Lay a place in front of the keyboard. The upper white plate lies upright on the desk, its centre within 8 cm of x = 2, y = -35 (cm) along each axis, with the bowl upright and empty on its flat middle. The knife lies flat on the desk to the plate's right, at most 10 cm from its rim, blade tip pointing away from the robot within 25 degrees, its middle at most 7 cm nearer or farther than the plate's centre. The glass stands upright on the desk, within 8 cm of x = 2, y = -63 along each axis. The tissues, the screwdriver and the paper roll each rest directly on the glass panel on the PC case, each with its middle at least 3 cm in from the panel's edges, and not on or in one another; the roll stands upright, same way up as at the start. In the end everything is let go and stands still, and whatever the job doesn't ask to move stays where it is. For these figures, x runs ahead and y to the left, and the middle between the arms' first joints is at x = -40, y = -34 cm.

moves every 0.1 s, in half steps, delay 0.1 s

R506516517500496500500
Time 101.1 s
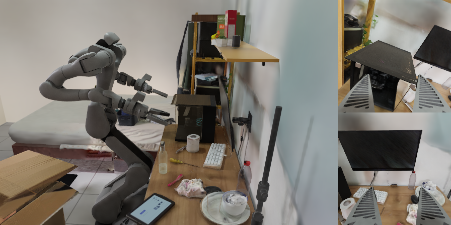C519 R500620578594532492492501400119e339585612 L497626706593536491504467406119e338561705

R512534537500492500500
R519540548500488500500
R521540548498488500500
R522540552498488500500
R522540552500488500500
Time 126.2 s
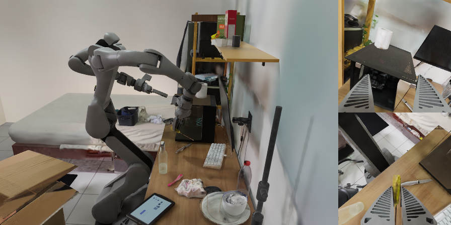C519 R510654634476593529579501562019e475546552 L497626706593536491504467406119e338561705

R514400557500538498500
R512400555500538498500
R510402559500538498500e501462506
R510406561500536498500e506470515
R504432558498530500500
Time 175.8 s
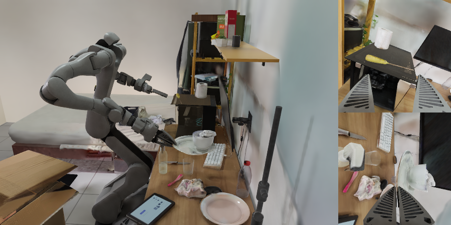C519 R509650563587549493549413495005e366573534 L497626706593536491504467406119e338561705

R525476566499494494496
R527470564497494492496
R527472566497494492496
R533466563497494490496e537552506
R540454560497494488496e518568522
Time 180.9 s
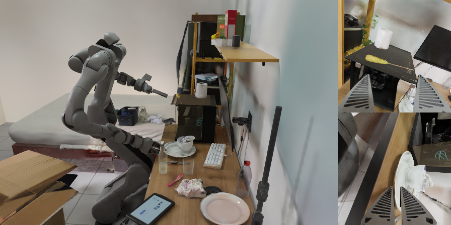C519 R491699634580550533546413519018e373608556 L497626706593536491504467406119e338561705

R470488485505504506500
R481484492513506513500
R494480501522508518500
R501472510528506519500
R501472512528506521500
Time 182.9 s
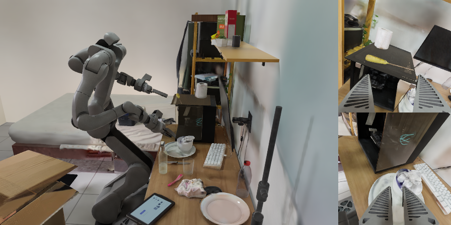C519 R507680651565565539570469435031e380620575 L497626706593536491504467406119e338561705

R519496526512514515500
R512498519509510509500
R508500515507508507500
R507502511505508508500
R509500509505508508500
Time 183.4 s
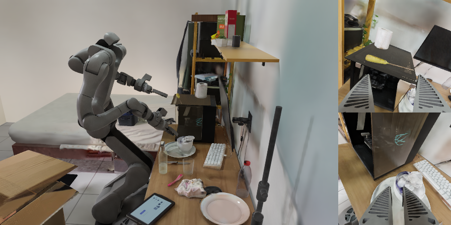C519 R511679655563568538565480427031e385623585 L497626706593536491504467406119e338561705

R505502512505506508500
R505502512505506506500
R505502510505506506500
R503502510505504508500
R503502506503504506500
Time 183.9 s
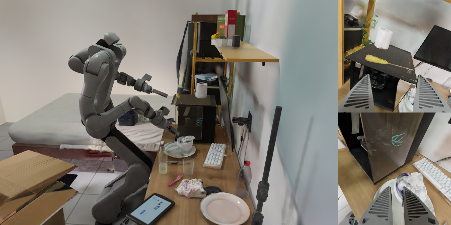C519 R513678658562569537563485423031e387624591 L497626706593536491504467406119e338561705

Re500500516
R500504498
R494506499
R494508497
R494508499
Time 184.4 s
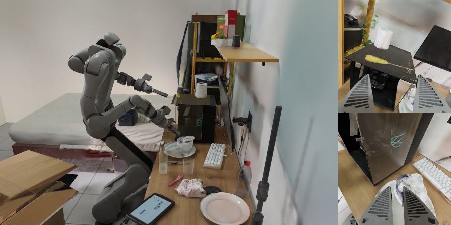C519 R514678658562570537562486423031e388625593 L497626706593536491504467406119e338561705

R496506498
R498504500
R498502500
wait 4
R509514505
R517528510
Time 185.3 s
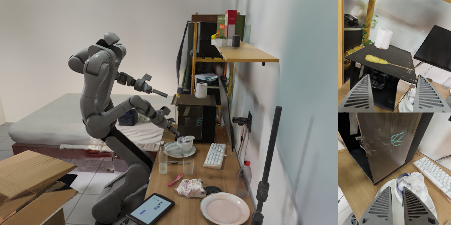C519 R513680658561571537562487423031e388625594 L497626706593536491504467406119e338561705

R525528511
R527520511
R523514512
R519506508
R517504508
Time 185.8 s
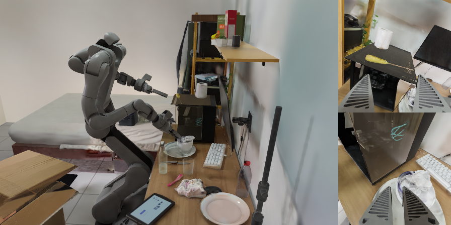C519 R517687660560571536562487423031e390625596 L497626706593536491504467406119e338561705

R517504506
R517502506
R517500506
R515500507
R515502507
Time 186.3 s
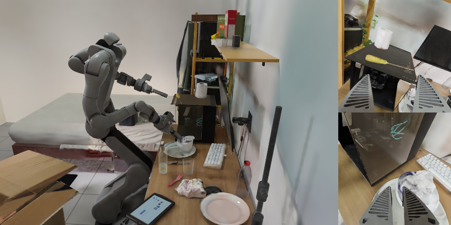C519 R518689661560571536562487423031e392625597 L497626706593536491504467406119e338561705

R513500505
R512496503500500498495
R510494503500500498495
R508494503502500498492
R506496503502498498492
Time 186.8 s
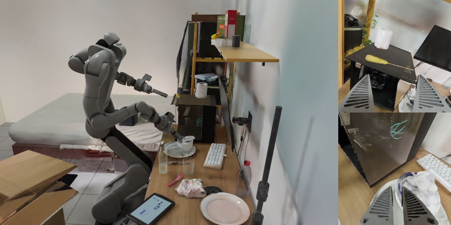C519 R520690662561571536562487423023e393625598 L497626706593536491504467406119e338561705

R504496502500498498492
R504498500500500500492e499500508
R502498502500500500493e497498508
R498500500500500500495
R496504498500500500495
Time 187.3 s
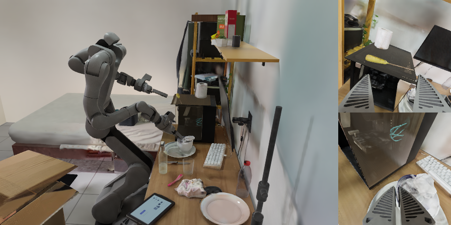C519 R521689662561570537562486423007e393625598 L497626706593536491504467406119e338561705

R498502500500500500495
hold
hold
hold
R500500500500500500506
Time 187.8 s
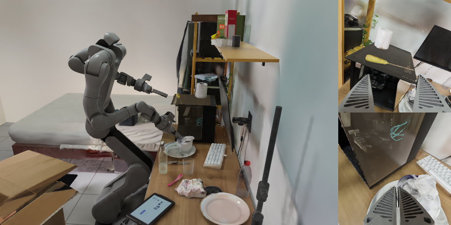C519 R520689662561570537562486423005e393625597 L497626706593536491504467406119e338561705

R493488495500492500500
R489474491500484500500
R490478479500474498500
R491488475500466498500
R491492473498464496500
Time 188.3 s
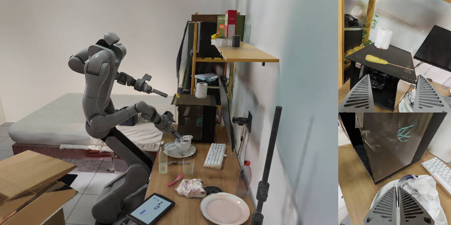C519 R515688660552571548575489435005e396625586 L497626706593536491504467406119e338561705

R491490473498464496500
R491490473498464496500
R493492473498464496500
R491494475500464496500
R491494473500464496500
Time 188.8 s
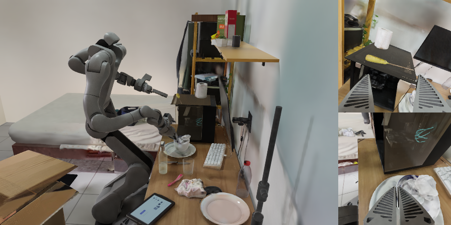C519 R509687654532570563593488466005e405621567 L497626706593536491504467406119e338561705

R491492473500464496500
R493490473500464496500
R493492475500466496500
R492494481500470498500
R497492486500478498500
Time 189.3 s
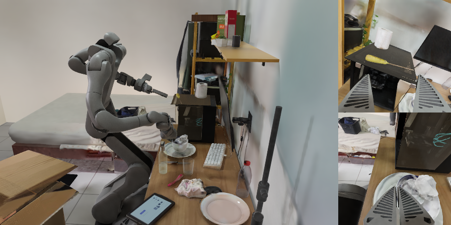C519 R504687649514570570599488493005e413618558 L497626706593536491504467406119e338561705

R501496492500486496500
R500502498502490498500
R500504500502490500500
R502502500500492498500
R502500502500492498500
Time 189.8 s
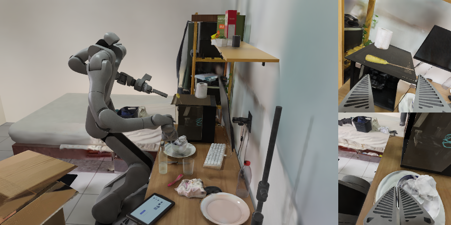C519 R504689647508570571599487502005e417616557 L497626706593536491504467406119e338561705

R498502500500492498500e519490490
R502500500500496498526e515490486
R506500495500498500526
R506498499500500500516
R502496504
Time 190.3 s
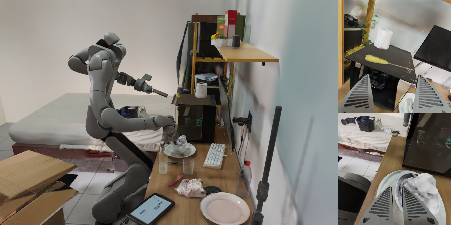C519 R503690646506570571599487505029e419615556 L497626706593536491504467406119e338561705

R502496504
hold
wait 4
R499476490
R498454480
R503446470496506502540
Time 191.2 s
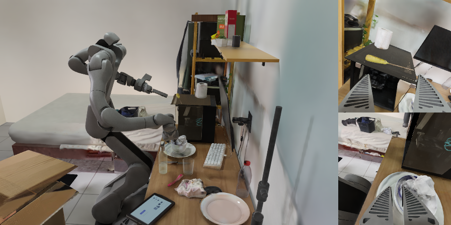C519 R504684645506570571599486505029e420614554 L497626706593536491504467406119e338561705

R501450470494512505540
R506470481489522509522
R509494491485528512505e503494494
R514500497485528510500e513500505
R518496496485528510500
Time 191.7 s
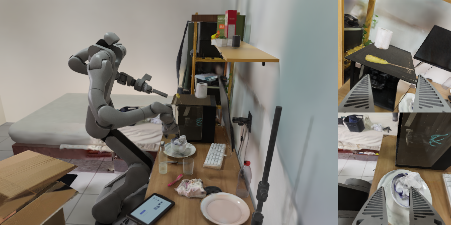C519 R506678641513577562599494487068e420612552 L497626706593536491504467406119e338561705

R522494500485530510500
R523492504487530509500
R524492503487528509500
R522492502489524507500
R520488502492518503500
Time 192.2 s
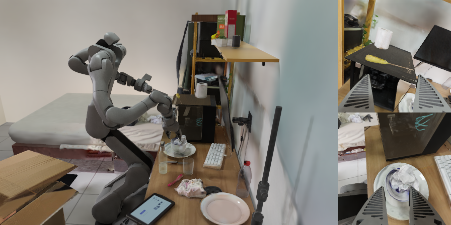C519 R510678640519586547593500462068e427615558 L497626706593536491504467406119e338561705

R515496505494512503500
R513502507496508502500
R515502505496510502500
R512504503494510503500
R510502503496506500500
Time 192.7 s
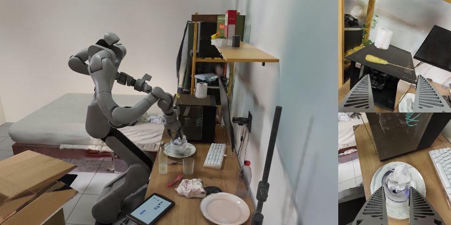C519 R513679641521589541589500454068e431617564 L497626706593536491504467406119e338561705

R503500506
R495502507e490510519
R494502505
R496502502
hold
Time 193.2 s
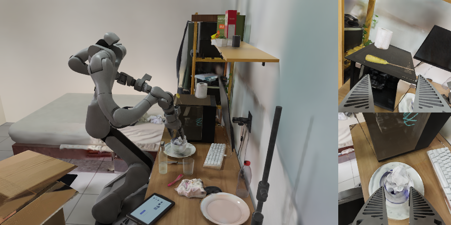C519 R514679642522589540589500454068e431619569 L497626706593536491504467406119e338561705

Re501498494
Re501498494
Re503496494
Re503496494
Re503496492
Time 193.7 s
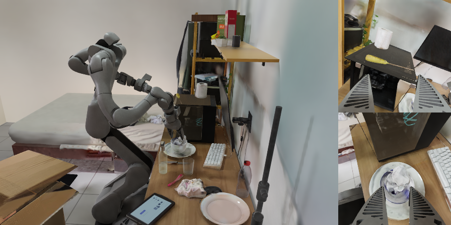C519 R514679642522589540588500453068e430619569 L497626706593536491504467406119e338561705

Re503496492
R502508502
R503514506
R505516510
R505516510
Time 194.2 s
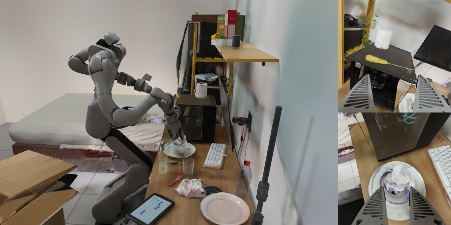C519 R514681642521589540588500453068e430620570 L497626706593536491504467406119e338561705

R503516510
R503516512
R503518512
R503518512
R501518512
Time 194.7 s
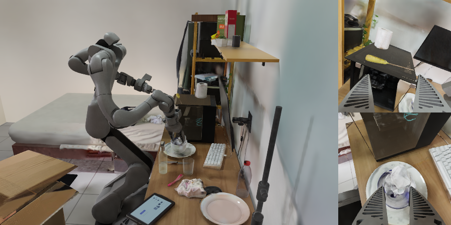C519 R515685644522589540588500452068e429621573 L497626706593536491504467406119e338561705

R501518514
R501518514
R501518514
R501516512
R501514512
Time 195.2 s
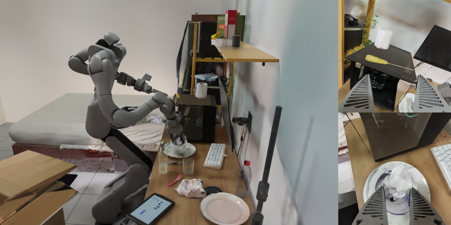C519 R516690646522589540588500452068e428622576 L497626706593536491504467406119e338561705

R501512510
R499510510
R499510510
R501512510
R501508508
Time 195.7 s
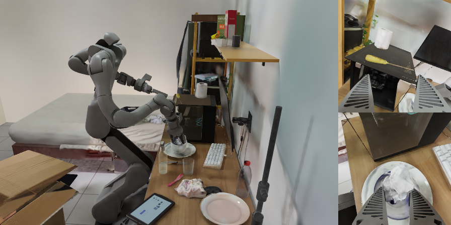C519 R517692647522589540588500452068e428622577 L497626706593536491504467406119e338561705

R499504506500498500495
R497502506500498500495
R499500506500498500495
R499500506500498500495
R498500504500498500495
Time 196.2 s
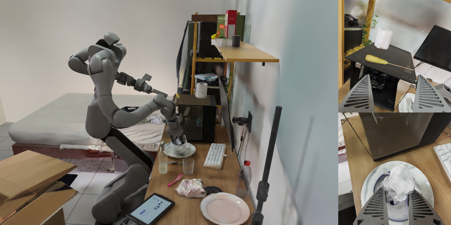C519 R517693647521589540588500452061e428622578 L497626706593536491504467406119e338561705

R500498504500500498495
R502498502500500498495
R500500502500500500495
R498502500500500500495
R500500500500500500509
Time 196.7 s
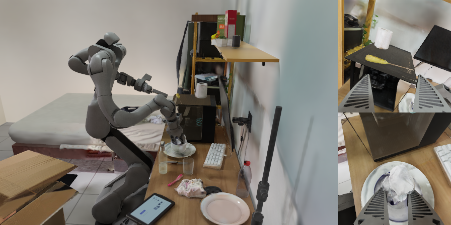C519 R517693647521589540588500453059e428622578 L497626706593536491504467406119e338561705

hold
hold
hold
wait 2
R500470502508494497500
R500440502515486494500
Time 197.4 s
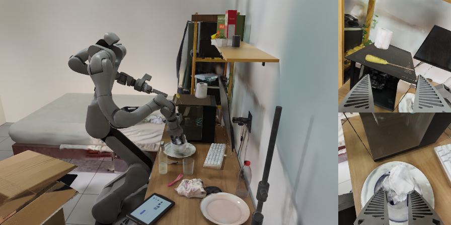C519 R517690648521588542589500454059e428622576 L497626706593536491504467406119e338561705

R502414498521482492500
R500398498523480492500
R504392502520486496500
R511390507516492502500e548470461
R526384513515498508500e577460472
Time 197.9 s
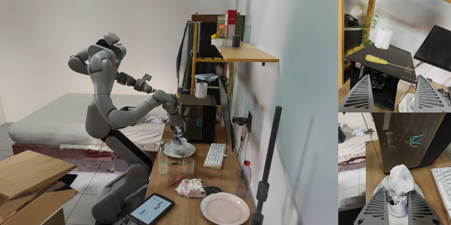C519 R516665651516577562595506468059e432617568 L497626706593536491504467406119e338561705

R543384504509506511500
R541380512509508513500
R538376518509508513500
R538376520509508513500e595426488
R537378522512506515500e602378441
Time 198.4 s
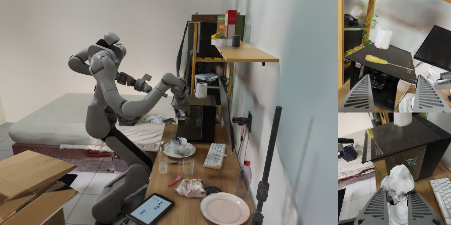C519 R522637656508572569592522466059e452605566 L497626706593536491504467406119e338561705

R545382523506512515500e606354441
R552370535506518519500e608340459
R553378549502522520500e603346483
R554386559500526520500e595360508
R554406571496528519500e586384535
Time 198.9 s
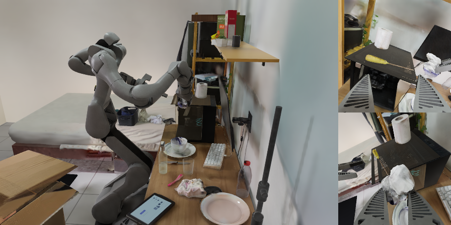C519 R526623665504570571586534462059e469587563 L497626706593536491504467406119e338561705

R551424581493528515500e576408558
R543446588491526513500e564428570
R535468589491522511500e552440571
R531482585491520509500e541448564
R528486574493516507500
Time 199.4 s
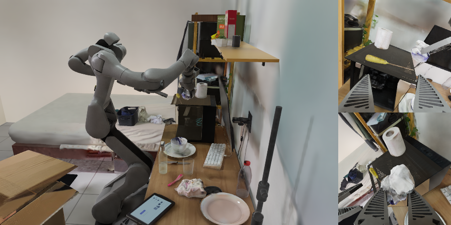C519 R533616684508576565572541444059e481572573 L497626706593536491504467406119e338561705

R518486542496510502500
R512494537498508502500
R510506539496508504500e512470519
R508506541496508504500e512466521
R517488526500506498500
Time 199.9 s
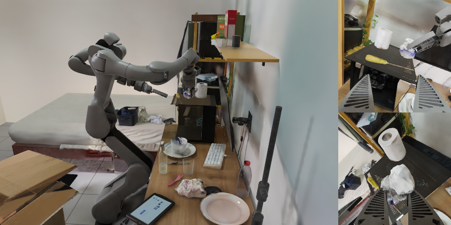C519 R536617694509578561565542437059e484566581 L497626706593536491504467406119e338561705

R507500513
R503514506498502500500
R501520506
R501516506e502494498
R500514504e501492494
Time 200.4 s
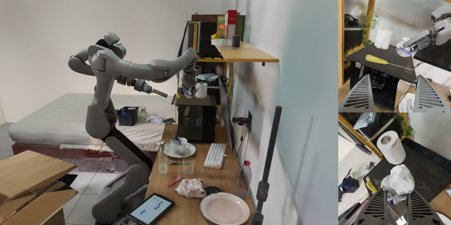C519 R536620697510579561564541436059e485565583 L497626706593536491504467406119e338561705

R506502501
R504506502
R504510502
R500508502
R498506502500502502530
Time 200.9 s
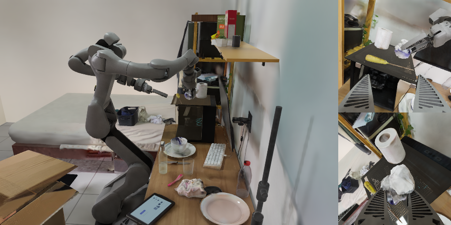C519 R537621697511579561564541435059e485564583 L497626706593536491504467406119e338561705

R498506500500502502530
R498504500500500502517e501490494
Re502490496
R506490499
R502494502
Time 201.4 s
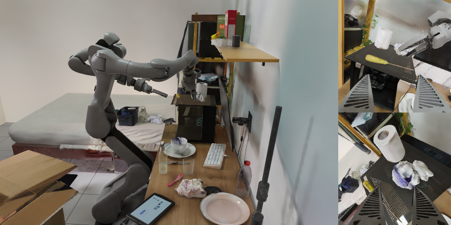C519 R537622697511579561564541435087e485564582 L497626706593536491504467406119e338561705

hold
hold
R496478480500500500518
R494456460500500500518
R496450444500500498510
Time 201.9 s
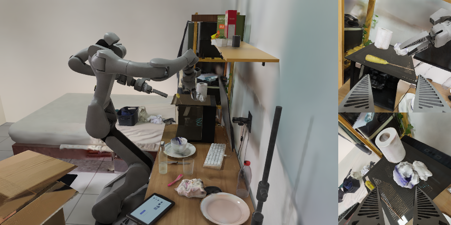C519 R536618694510579561563542435102e485562579 L497626706593536491504467406119e338561705

R493452436
R492462439
R495472448
R496482458
R497488472e495476474
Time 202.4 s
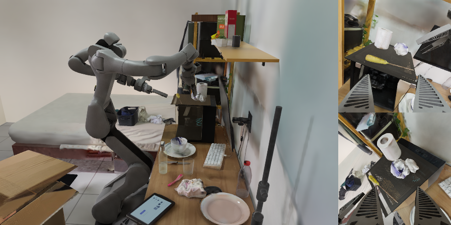C519 R534609681510579561564542435104e483558568 L497626706593536491504467406119e338561705

R496488478e496474478
R500484480
R498490482
R496494484
R495494486
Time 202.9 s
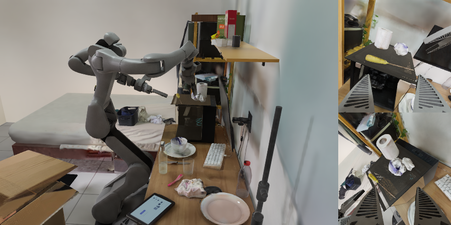C519 R534607676511579561563542435104e482555564 L497626706593536491504467406119e338561705

R495494488
R495494490e497478488
R495492490e497476486
R501490490
R500496496
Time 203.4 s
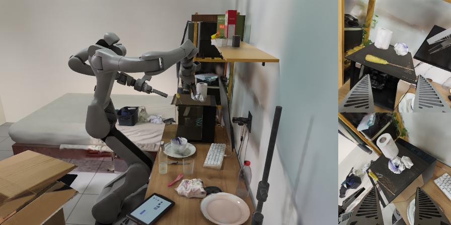C519 R533606674511579561564542435104e481552561 L497626706593536491504467406119e338561705

hold
hold
hold
hold
hold
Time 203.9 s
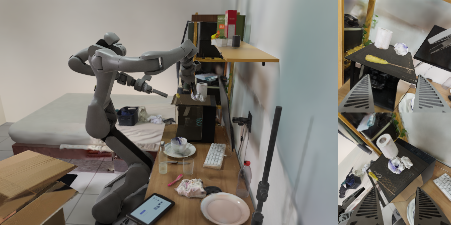C519 R533606674511579561564541435104e481552561 L497626706593536491504467406119e338561705

hold
hold
hold
hold
hold
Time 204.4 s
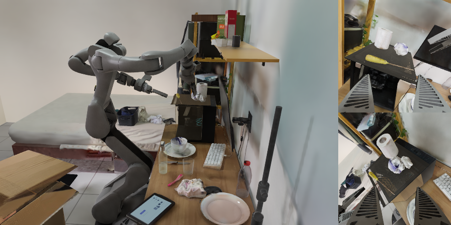C519 R533606674511579561564541435104e481552561 L497626706593536491504467406119e338561705

hold
hold
hold
hold
hold
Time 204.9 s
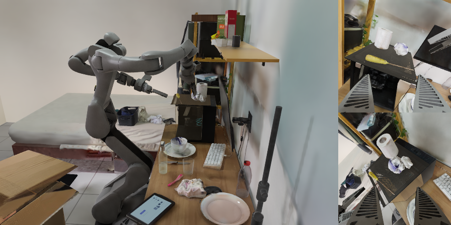C519 R533606674511579561564541435104e481552561 L497626706593536491504467406119e338561705

done
